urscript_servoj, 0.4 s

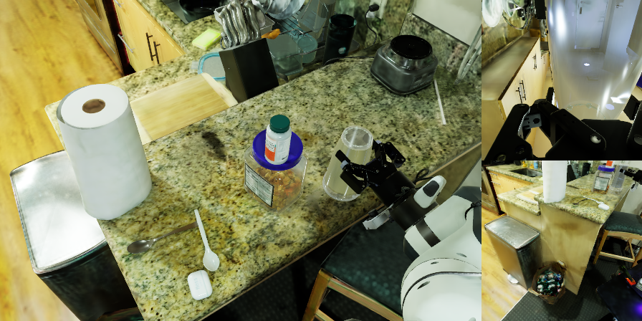R joints -45 41 8 -91 107 101 -135, 742 -296 152, 83 52 19, -53 85 0, 84. Camera 150 -5 825, 64 -4 -77, -7 -100 0
servoj([-0.7856, 0.7102, 0.1311, -1.5810, 1.8638, 1.7560, -2.3631])
rq_move(12)

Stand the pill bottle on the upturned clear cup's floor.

servoj([-0.7877, 0.6674, 0.1275, -1.5891, 1.8555, 1.7658, -2.3275])
rq_move(0)
